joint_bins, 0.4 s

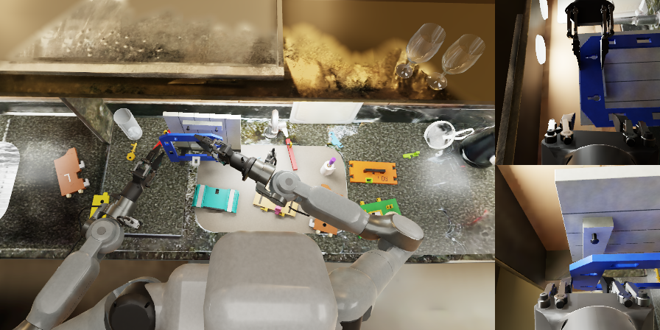R joints -21 45 -35 116 146 4 2, 468 139 260, 48 88 1, -1 2 -100, 44. L joints 125 -28 -68 -134 35 0 -9, 425 250 265, 89 -45 -5, -3 6 -100, 58. Camera 50 -5 1217, 33 -1 -94, 1 -100 1

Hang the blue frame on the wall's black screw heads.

126 121 130 131 129 127 127 87 128 128 128 128 128 128 128 167
